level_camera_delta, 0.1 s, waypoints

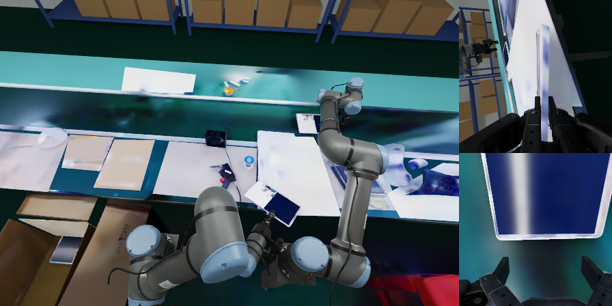R 725 1033 978, 17 98 6, 3 -6 100, 88. L 214 995 357, 49 41 77, -25 91 -33, 11. Camera 1079, 2 82 57, 100 -2 0

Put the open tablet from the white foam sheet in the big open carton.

R501499500500501500500 L499489499500501500490
